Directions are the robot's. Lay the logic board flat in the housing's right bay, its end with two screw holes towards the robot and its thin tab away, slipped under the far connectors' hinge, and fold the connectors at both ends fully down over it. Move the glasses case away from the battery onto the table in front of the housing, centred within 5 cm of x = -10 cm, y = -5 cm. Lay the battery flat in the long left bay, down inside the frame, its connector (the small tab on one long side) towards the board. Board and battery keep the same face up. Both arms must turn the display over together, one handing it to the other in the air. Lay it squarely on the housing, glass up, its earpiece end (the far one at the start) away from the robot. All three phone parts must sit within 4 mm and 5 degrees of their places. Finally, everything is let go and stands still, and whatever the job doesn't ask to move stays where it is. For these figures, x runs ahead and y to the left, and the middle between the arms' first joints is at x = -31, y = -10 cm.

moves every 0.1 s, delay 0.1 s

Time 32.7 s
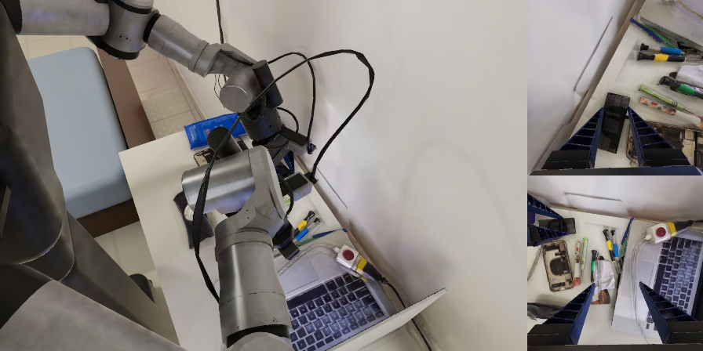C555 R510668330530593522559500419083e495591254 L518687379541587474444502417046e434593410

L493490492499486499490
L495494495500486499490
L490495494500480499490e491508504
L486495495499471499490e488517501
L483495492498467499490
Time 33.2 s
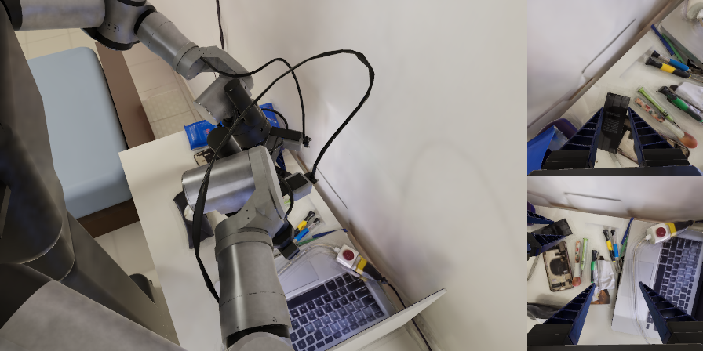C555 R510668330530593522559500419083e495591254 L513684379548587491477503403046e431593414

L484496490498468499490
L484497491499469499490
L483499493499469500490
L483501493499469500490
L483502495499468499490e500524471
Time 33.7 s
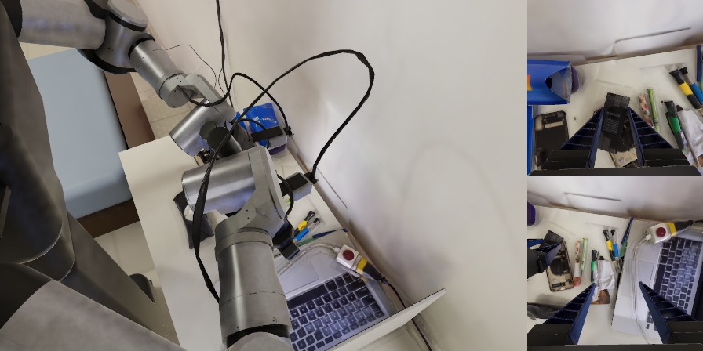C555 R510668330530593522559500419083e495591254 L503684378545587522539503408046e429603407

L483503496499468499490e499523470
L482505496498468500490
Re500500499 L491502497499483500490e506503486
L499500498500497500490
L503498499
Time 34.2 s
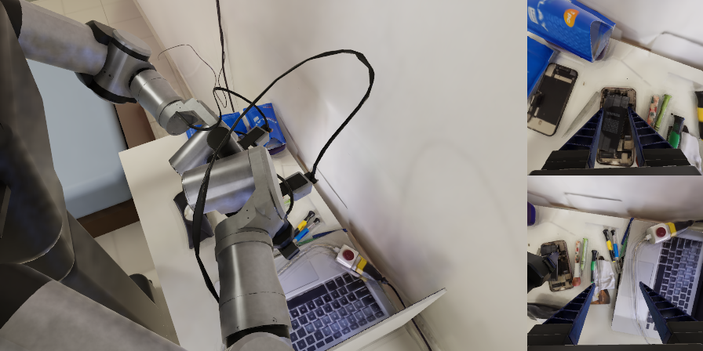C555 R510668330530593522559500419083e495591254 L495686378531587539576502435046e430610396

L503498498
L503498498
L502498498
L502499498
L501499498
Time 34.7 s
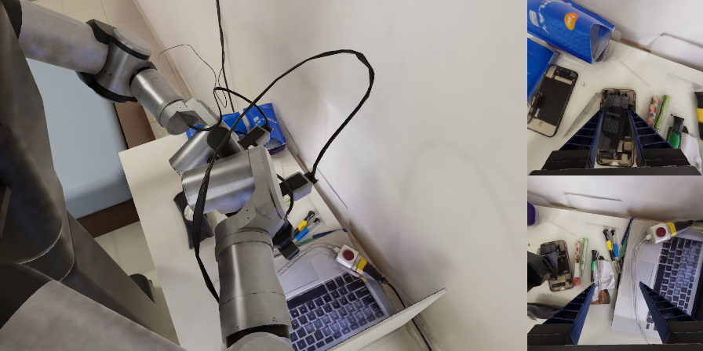C555 R510668330530593522559500419083e495591253 L496685378531586539576502435046e430610396

hold
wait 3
R505499488 L497501500499494500490
R510498476 L494501500499488500490
R512498470 L492502500500487500490
R510498472 L492503500500487500490
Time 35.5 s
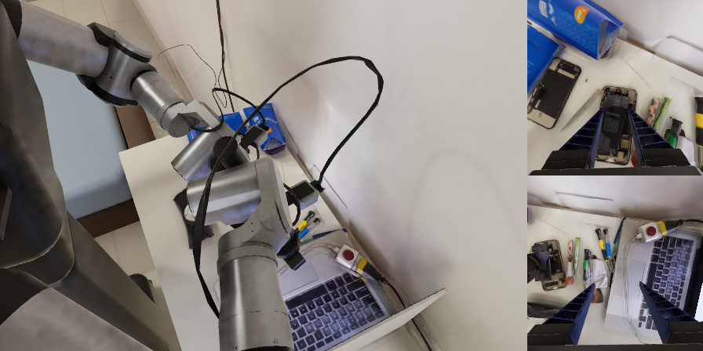C555 R512667325531593522559499419083e494589249 L495685377528587541581501441046e430610394

R505499483 L494503500500492501490
R500499495 L498501501e503496501
R498499501 Le503496504
L501500504
L499501503
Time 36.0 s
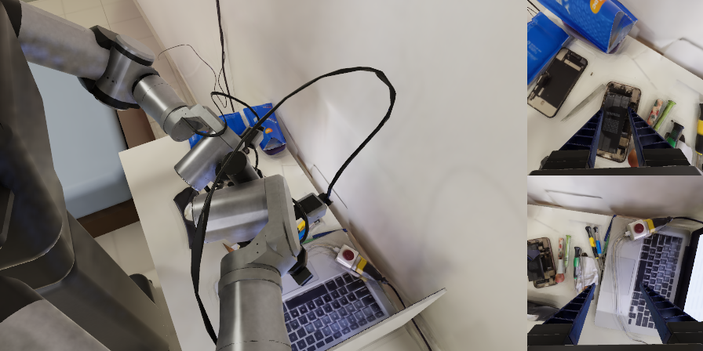C555 R515667318531593522559500419083e493585242 L493686376523587544587502451046e432610391

L499501503
hold
hold
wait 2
L500503500503501497490
L500506500505502494490
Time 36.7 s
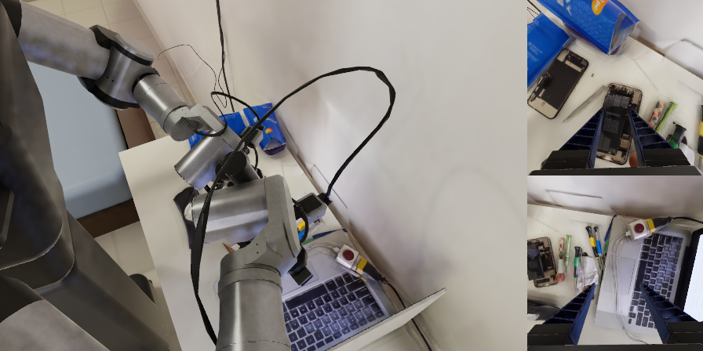C555 R515667318531593522559500419083e493585242 L493686377523587544587502451046e432610392

L498507497503502497490
L498505496
L500502497e505495501
L499502497e506494502
L500500499
